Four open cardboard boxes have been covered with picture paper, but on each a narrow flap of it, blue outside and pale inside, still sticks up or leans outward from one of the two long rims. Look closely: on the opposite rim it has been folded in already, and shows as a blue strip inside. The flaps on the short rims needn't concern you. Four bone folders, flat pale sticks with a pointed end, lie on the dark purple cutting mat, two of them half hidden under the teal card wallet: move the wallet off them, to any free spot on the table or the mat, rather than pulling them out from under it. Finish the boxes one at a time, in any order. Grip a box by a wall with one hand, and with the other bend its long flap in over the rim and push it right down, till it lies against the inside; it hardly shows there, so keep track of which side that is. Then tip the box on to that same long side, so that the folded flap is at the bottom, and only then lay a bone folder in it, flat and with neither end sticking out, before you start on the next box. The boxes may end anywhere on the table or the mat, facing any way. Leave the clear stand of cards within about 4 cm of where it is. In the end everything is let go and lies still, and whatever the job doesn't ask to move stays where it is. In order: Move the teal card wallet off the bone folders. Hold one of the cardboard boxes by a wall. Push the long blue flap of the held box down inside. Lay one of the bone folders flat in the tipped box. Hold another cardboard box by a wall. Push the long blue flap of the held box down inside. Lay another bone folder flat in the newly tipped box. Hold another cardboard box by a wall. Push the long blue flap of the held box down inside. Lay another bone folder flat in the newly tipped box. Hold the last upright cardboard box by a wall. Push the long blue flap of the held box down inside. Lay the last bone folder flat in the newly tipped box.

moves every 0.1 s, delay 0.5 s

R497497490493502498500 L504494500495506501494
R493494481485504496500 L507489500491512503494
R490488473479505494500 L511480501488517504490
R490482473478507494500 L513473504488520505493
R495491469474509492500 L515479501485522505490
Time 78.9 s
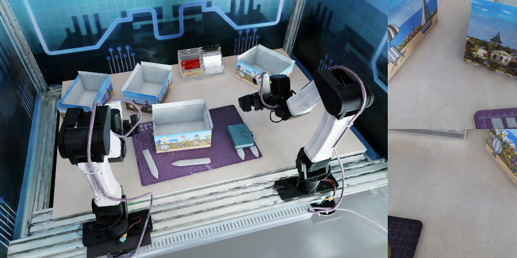C547 R555695477462547580589496545094 L429694444482538591598496521094

R499502463470511490500 L517487496481523505493
R501507460469511489500 L517490492479523505490
R502505460470511489500 L518487491480524505494
R503508460471511489500 L518484490482524505491
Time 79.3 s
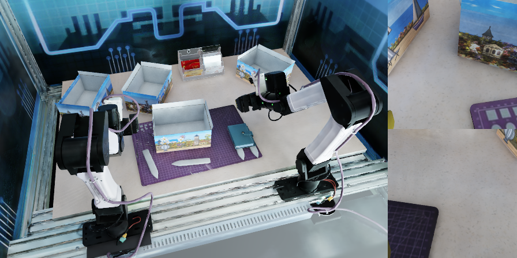C547 R551692472464557574589499545094 L431691444489544589599499513084

R503513460470511488500 L518484489482524504493
R502518458470510487500 L517486488481524504490
R502519458471510487500 L517489488480524504493
R502517461473510488500 L516493486480522503490
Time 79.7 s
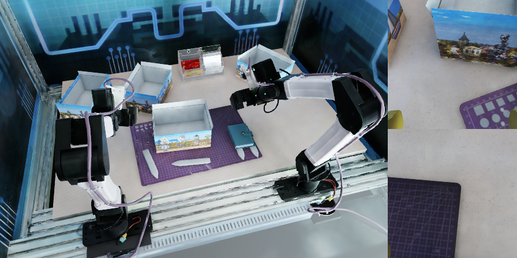C547 R547689463471575559591503540094 L434685446503558582600505493072

R503514465476509490500 L515495484481520502493
R502510469479508492500 L514497484483517501500
R501505476485505494500 L512499486487513500500
R499504478486504495500 L511499487489512499494
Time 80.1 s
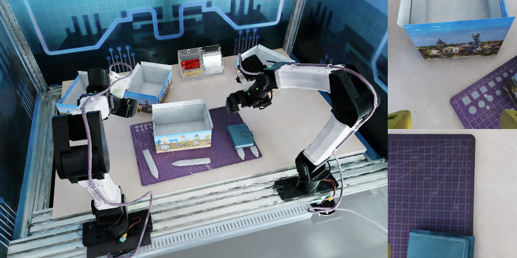C547 R544691453482591538594505533094 L438678446514569571596509472060

R499503480487503496500 L511497489491511499494
R498503481488503497500 L510494493492510499500
R498503480488503497500 L510493494493509498500
R498502481488502497500 L510493494493509498500
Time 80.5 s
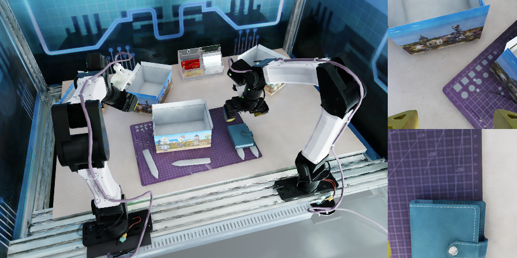C547 R543696446492597521597502525094 L440675445521579557590508457052

R497502481488502496500 L511494493493509498500
R498502482489502496500 L511494493494509498500
R499501484490502497500 L511495493495508498500
R501499486492502497500 L511497494496506497500
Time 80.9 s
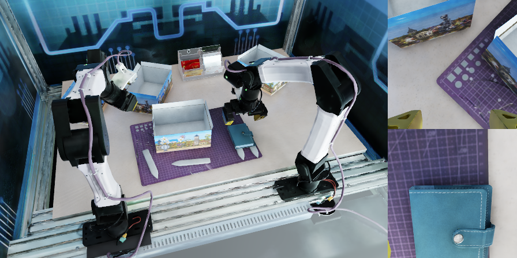C547 R543698443495599513597502523094 L440674443523584550587506450047

R502498489494501498500 L511497495497505497500
R501498490494501498500 L510497496497505497500
R501498490495500498500 L510497497498504497500
R501498490495500498500 L508497497499503497500
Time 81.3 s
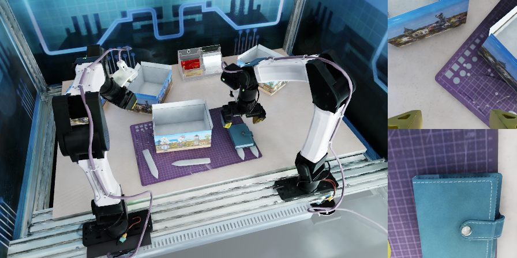C547 R542699440497600507598501521094 L441673443524586545584505446047

R502499491495500498500 L505499497499502498500
R502499493496500498500 L503499498
R502500496
R501500498
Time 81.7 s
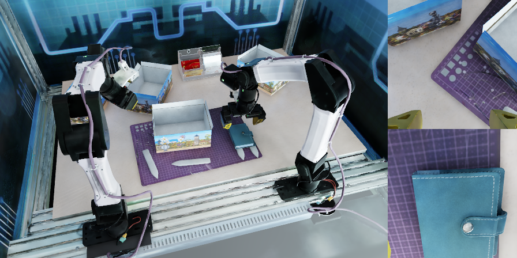C547 R542699439497600505598502520094 L442673442525587543583503444047

hold
hold
hold
hold
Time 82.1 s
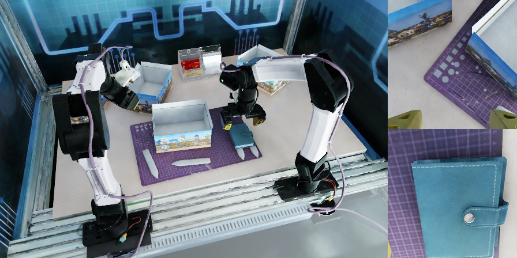C547 R542699437499600501598501520094 L443672441528587541582501442047

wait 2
R503510501
R506520501501498501500
R506526500
R505529501
R500527504
R499526506502498502500
R500527504502498502500
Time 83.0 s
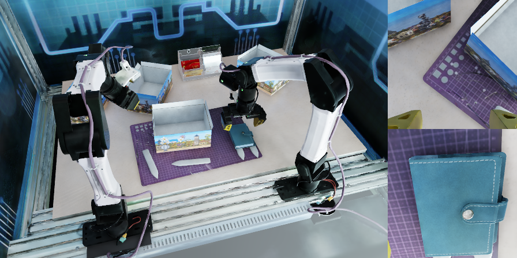C547 R542699437500600500598500520094 L444672441528587541581501442047

R501526504
R501520504
R500513504
R501508504
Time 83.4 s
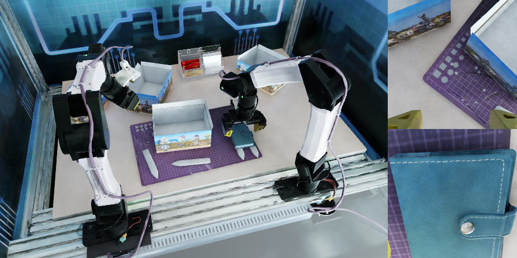C547 R543706436501600499598500521094 L444672441528587541581501442047

R502505503
R502504502
R503504502
R502504503
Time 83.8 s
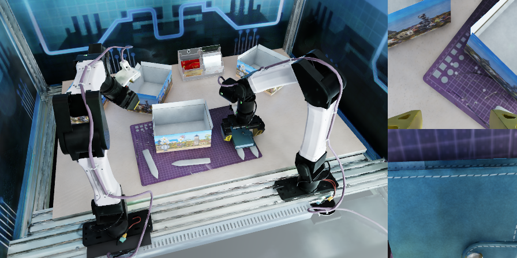C547 R543712436501600499598500521094 L444672441528587541581501442047

R502504503502499501493
R502504503502499501493
R502504503502499501486
R502504502501499501486
R502502502501499501486
R502502502501499501493
R502502502501499501493
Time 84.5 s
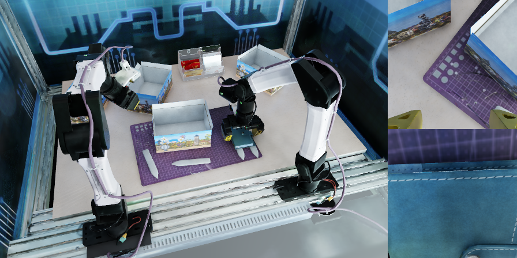C547 R543712436500600499598500521089 L444672441528587541581501442047

R502493501501499500493
R502484501
R502484501
R501485502
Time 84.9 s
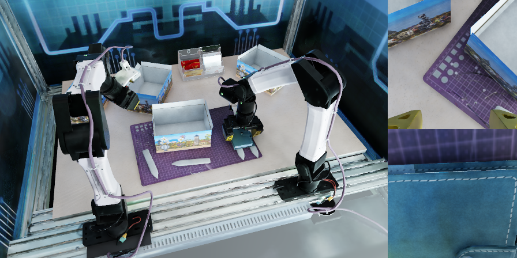C547 R543712436500600499598500522083 L444672441528587541581501442047

R501485502
R501485502
R501485502
R501485502
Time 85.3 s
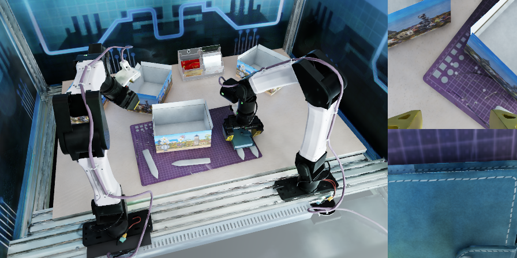C547 R543712436499600499597501523083 L444672441528587541581501442047

R500487503
R500491502
R502496500
R503500499
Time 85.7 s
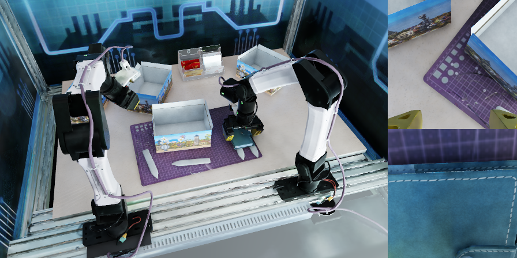C547 R543712436499600499597501524083 L444672441528587541581501442047

hold
hold
hold
R500500502
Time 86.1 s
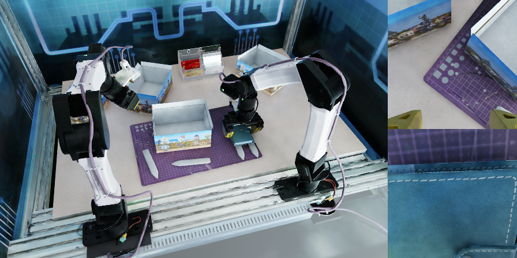C547 R543708436498600500597502523083 L444672441528587541581501442047

hold
hold
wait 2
R513489500
R526478498
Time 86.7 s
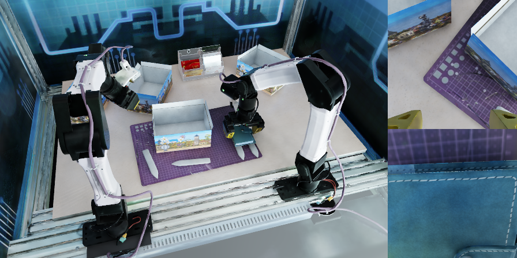C547 R543708436499600500597501523083 L444672441528587541581501442047

R540481496
R547492491498497499490
R551507484495495496490
R551514480493494495490
R548513482495493497490
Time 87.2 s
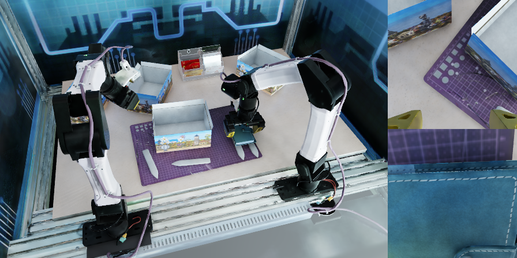C547 R545707437498600501598501521083 L443672441528587541581501442047

R546510485496493498490
R531509487497492499490
R524516488496492499490
R520521487496492499490
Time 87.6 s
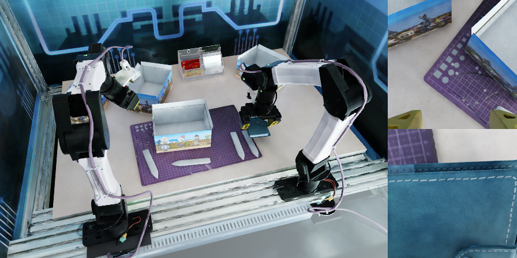C547 R558701438497600504599502516083 L443672441528587541581501442047

R521524489496493499490
R515520494499494500490
R506518499501493501490
R501519500501494501490
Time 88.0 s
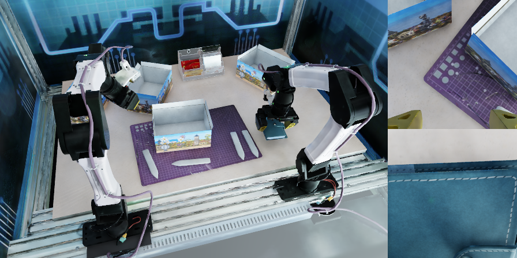C547 R572702437498600504599501516083 L443672441528587541581501442047

R499519500501495501490
R499519499500496501490
R499520498499496501490
R499521497498497501490
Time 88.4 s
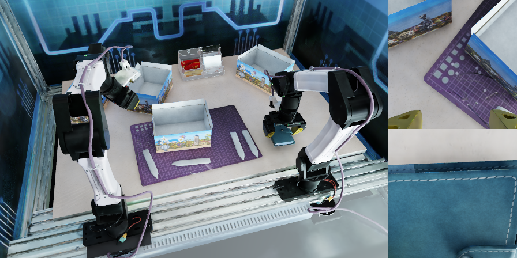C547 R579706434500600499598500518083 L443672441528587541581501442047

R499522496498497500490
R499519496498497500490
R499516496498497500490
R499514496498497500490
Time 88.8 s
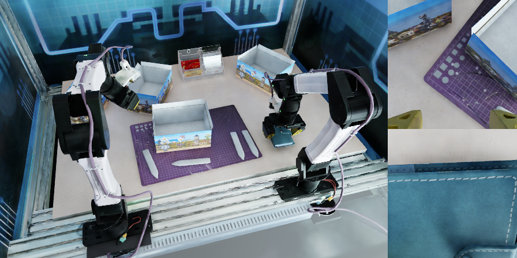C547 R579709435500600502598500520083 L443672441528587541581501442047

R500513495498497500514
R500513494497497500511
R500513493497497500508
R500511494497497500500
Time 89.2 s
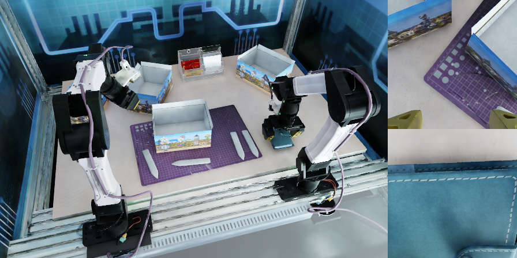C547 R579711435500600502598500520083 L443672441528587541581501442047

R499506496
R499502499
R499502498
R499502498
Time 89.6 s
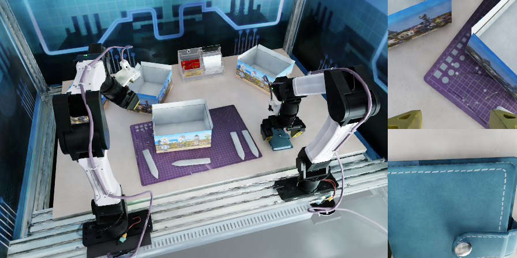C547 R579712435499600502598500520092 L443672441528587541581501442047

R499503498
R499502497
R499503497
R499503497
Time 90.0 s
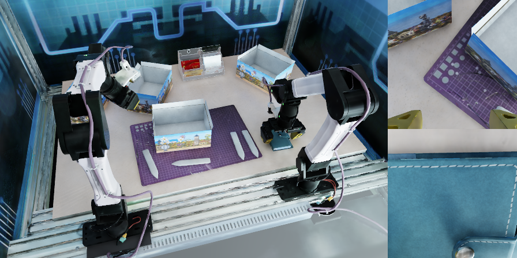C547 R579714434500600501598500522092 L443672441528587541581501442047

R499502497
R499503497
R499503497
R499502497
R499503497
R499502497
R499502497
R499486497
R499469497
R493450498500497502500
R486434499503494504500
R475443494503487507495
R465458487502481509495
R459473483500477510492
R455475486501476512495
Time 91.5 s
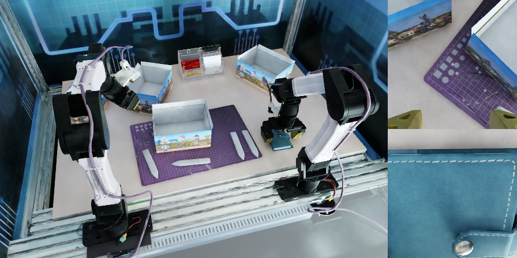C547 R579711435500600500597500522092 L443672441528587541581501442047

R452472492504476514493
R450470495506476516500
R449470495507475516493
R448469496508475517500
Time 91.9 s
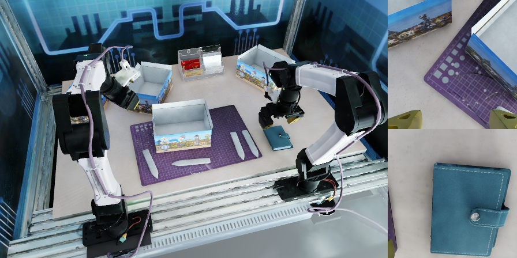C547 R572696437495600508594501535087 L443672441528587541581501442047

R447468498508474518494
R445467501509475519500
R444466502510474519493
R442467501509474519495
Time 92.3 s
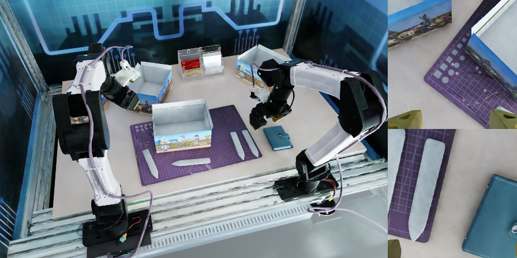C547 R560692434486599508582507556078 L443672441528587541581501442047

R442469500508473519493
R442469500508473519495
R442468499509473519493
R441466499509472519500
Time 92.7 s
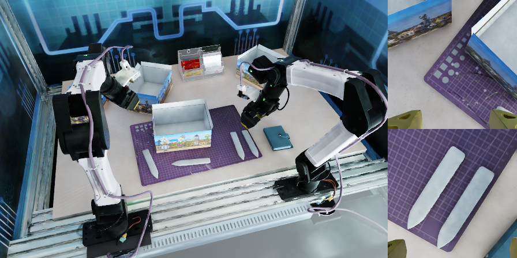C547 R548687433474596509565511575070 L443672441528587541581501442047

R441465499509472519494
R441465498508472520500
R455471497506479517500
R458471495506480516495
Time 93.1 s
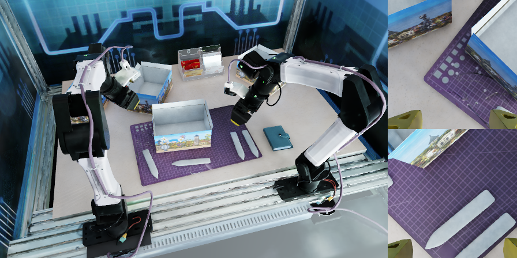C547 R535682433461592507544512589061 L443672441528587541581501442047

R460471495505481515495
R458470495505480515500
R465474495504484514500
R470476494503486513495
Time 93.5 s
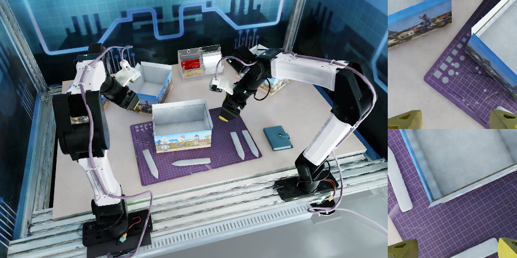C547 R521677434450587502520509598055 L443672441528587541581501442047

R472477493503487512495
R471476494502487512500
R472476494502488512500
R474477494502489512500
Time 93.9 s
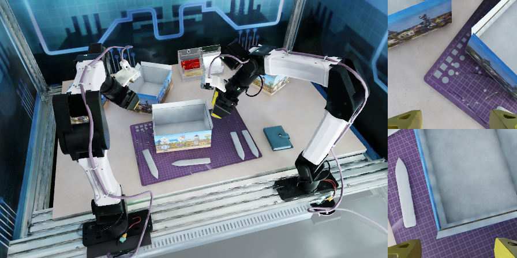C547 R513674434445583498505505600050 L443672441528587541581501442047

R475477494502490511500
R475477494502490511500
R475477494501490511500
R478479494501491510500
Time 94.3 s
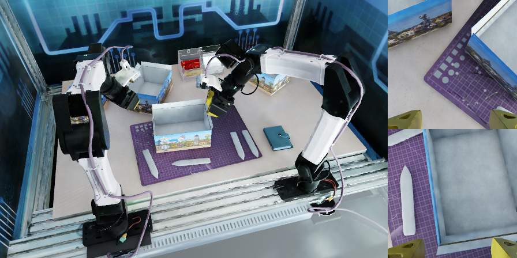C547 R509672433442581495496503600046 L443672441528587541581501442047

R481480493500493510500
R483481493500494509500
R484482493500494509500
R484482493500495508500
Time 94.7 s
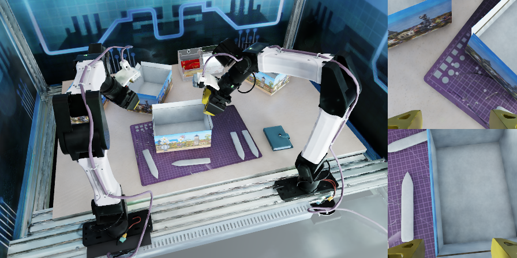C547 R506671434440580494491501600046 L443672441528587541581501442047

R485482493499495508500
R487484495499496507500
R491489497499497505500
R496496498499498503500
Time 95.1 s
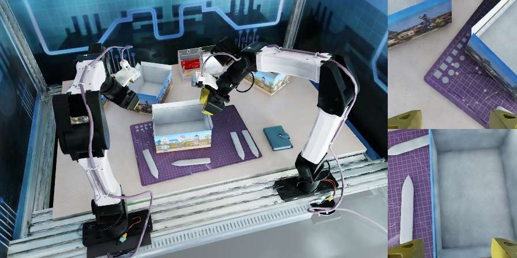C547 R505670434439579493488500599046 L443672441528587541581501442047

R498500499
hold
hold
hold
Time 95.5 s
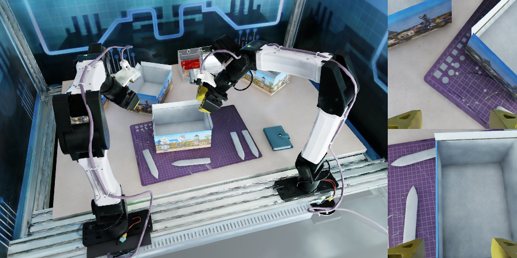C547 R502666432435575491485499599046 L443672441528587541581501442047

hold
hold
R495513495501501498500
R488526490501501496500
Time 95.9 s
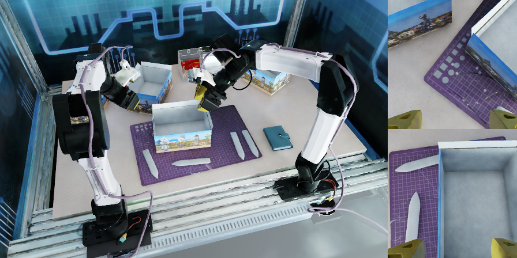C547 R501665432434574489483500599046 L443672441528587541581501442047

R484538487500501495500
R485548489500503492500
R486550493501505492500
R486546495502506493500
R485545497502506494500
R485544500503507495500
